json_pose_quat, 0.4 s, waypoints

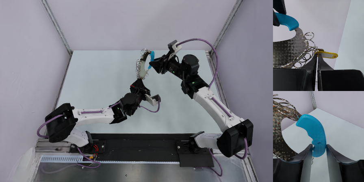R 346 -62 353, 66 75 -2, 74 -65 -18, 27. L 295 2 263, 88 -47 -1, -9 -15 -98, 2. Camera -192 11 952, 52 2 -85, 1 -100 -1
{"right": {"position": [0.346, -0.062, 0.353], "rotation": [0.344, -0.675, -0.235, -0.610], "gripper": 0.027}, "left": {"position": [0.295, 0.002, 0.263], "rotation": [0.309, -0.417, 0.575, -0.632], "gripper": 0.002}}

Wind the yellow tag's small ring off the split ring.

{"right": {"position": [0.355, -0.066, 0.358], "rotation": [0.345, -0.660, -0.278, -0.607], "gripper": 0.000}, "left": {"position": [0.295, 0.003, 0.261], "rotation": [0.312, -0.419, 0.578, -0.627], "gripper": 0.000}}
